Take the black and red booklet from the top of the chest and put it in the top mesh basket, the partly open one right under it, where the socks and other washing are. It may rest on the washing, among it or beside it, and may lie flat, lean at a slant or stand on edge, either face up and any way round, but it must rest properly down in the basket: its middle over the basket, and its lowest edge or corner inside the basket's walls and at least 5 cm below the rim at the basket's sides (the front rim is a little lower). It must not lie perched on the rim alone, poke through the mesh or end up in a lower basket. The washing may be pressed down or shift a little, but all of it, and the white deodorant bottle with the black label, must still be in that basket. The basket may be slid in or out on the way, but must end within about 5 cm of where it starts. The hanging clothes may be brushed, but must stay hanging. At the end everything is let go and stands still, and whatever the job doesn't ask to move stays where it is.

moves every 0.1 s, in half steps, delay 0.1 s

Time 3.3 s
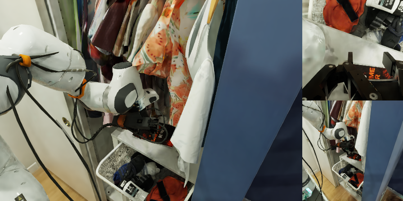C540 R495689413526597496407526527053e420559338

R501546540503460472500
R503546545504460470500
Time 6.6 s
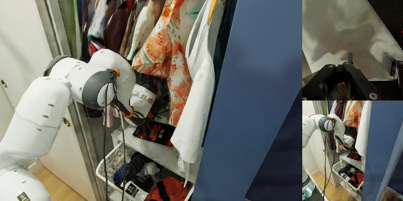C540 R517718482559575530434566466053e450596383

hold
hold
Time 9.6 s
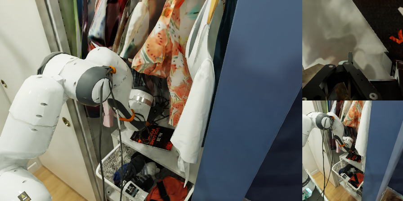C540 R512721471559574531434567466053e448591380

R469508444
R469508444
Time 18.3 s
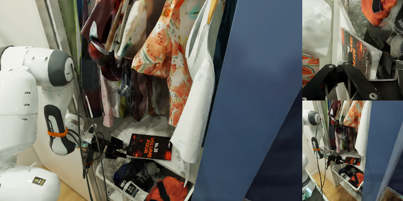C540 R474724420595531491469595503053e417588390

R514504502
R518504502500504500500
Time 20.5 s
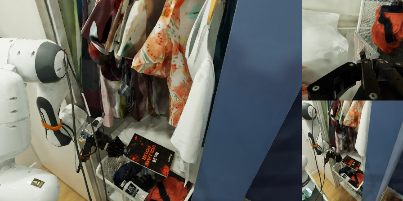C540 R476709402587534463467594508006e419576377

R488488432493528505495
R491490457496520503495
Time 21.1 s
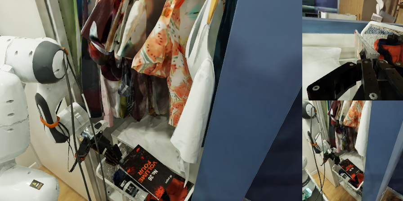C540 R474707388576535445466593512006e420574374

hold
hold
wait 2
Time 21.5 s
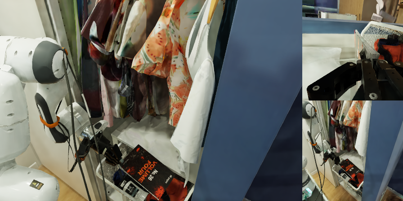C540 R474707388576535445466593512006e420574374

hold
hold
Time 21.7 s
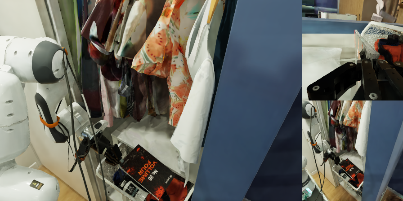C540 R474707388576535445466593512006e420574374

hold
R502522500498500502495
R504544498498502504495
R508580503500500504495
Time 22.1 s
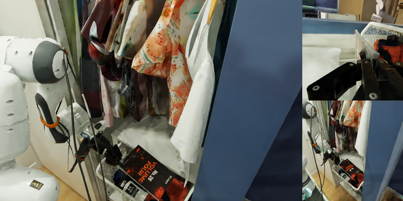C540 R474709388575535445465593512006e421575376

R513596508500498504495
R513584510500494504495
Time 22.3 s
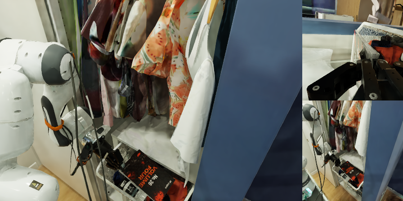C540 R474718388575537444463592511006e423580381

R513562512500494504495
R511534511
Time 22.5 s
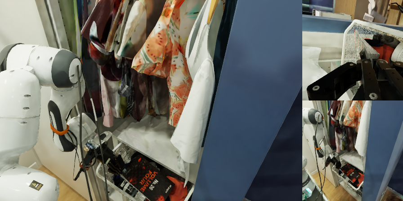C540 R476726389575537446462592510006e425586387

R507526507502496500495
R503516504
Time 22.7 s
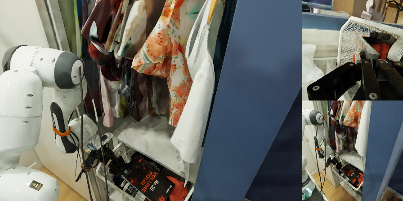C540 R476729389576538447461591510006e425588388

R502508502
hold
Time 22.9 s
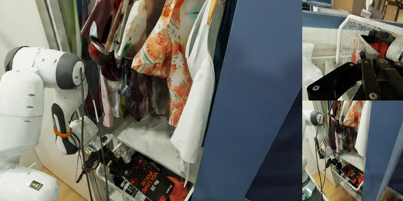C540 R476730390576538448461591510006e425589389

hold
R508506501501498510540
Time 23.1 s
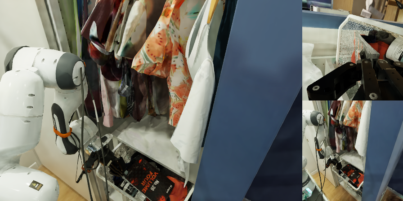C540 R476730390576538448461591510006e425589389

R514510500502498518540
R527532497509496523540
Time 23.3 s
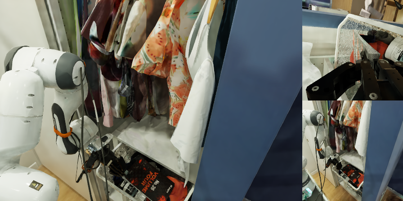C540 R477731390575541448457590510013e426588388

R533550496513496522533
R527564497515494524523
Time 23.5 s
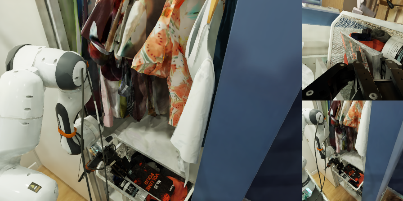C540 R480734390572549451450586513032e429586386

R522560503515494524514
R509550507515494524505
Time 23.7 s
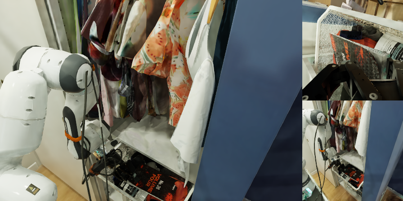C540 R482740390568558455442580516049e434587385

R501546508515496524500
R482528516514496520500
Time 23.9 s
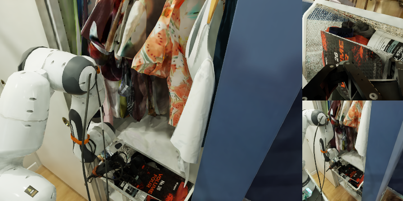C540 R483745391563566460435574520051e437587384

R469514520512494518500
R461480521507496513500
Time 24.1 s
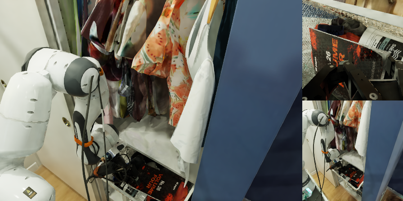C540 R481748393559573464430568522051e439587382

R466456518505500509500
R476436513503502504500
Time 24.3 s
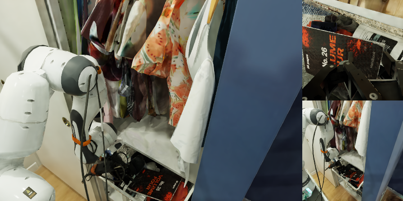C540 R477745395556576467427564523051e437584380

R479434510504500502500
R481434506504502502500
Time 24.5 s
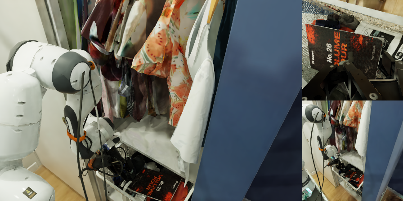C540 R475739397555577468426563524051e434578375

R481432508506502503500
R483434508
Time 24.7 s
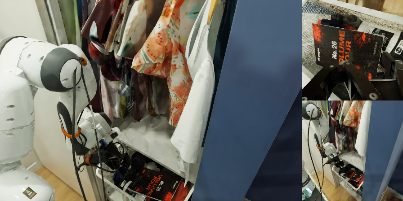C540 R473731398555578469426562526051e431573369

R483434508504502500500
R487462505
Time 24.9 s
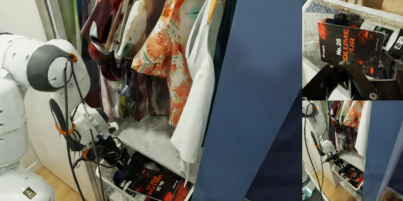C540 R472724399554579470426561527051e428569363

R494490499
R498508496
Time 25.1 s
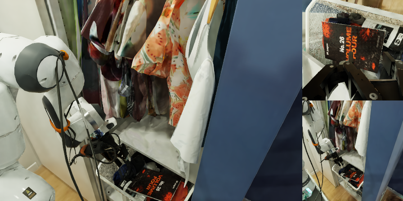C540 R471720400554579471426561528051e425566360

R500506500
R502502502
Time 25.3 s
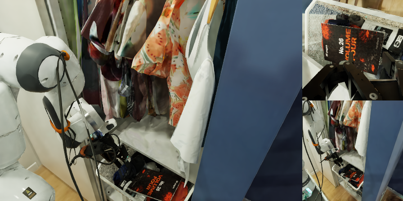C540 R470721399554579470426561528051e426567360

hold
hold
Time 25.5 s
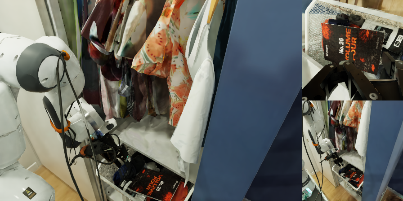C540 R471721399554579470426561528051e426567360

hold
hold
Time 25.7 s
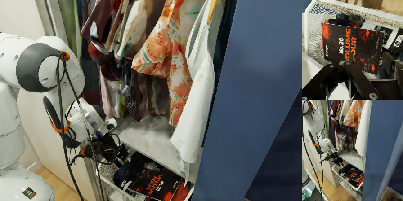C540 R471721399554579470426561528051e426567360

hold
hold
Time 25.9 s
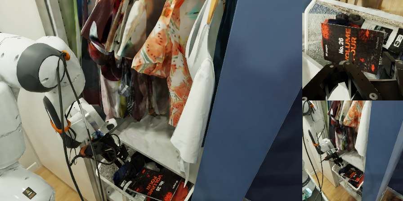C540 R471721399554579470426561528051e426567360

hold
hold
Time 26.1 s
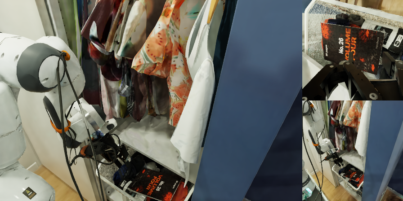C540 R471721399554579470426561528051e426567360

hold
hold
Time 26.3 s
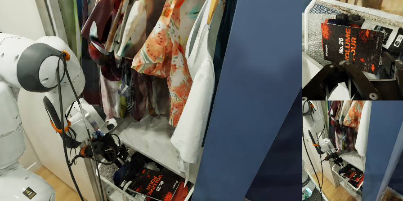C540 R471721399554579470426561528051e426567360

hold
hold
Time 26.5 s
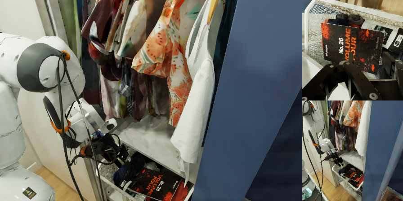C540 R471721399554579470426561528051e426567360

done
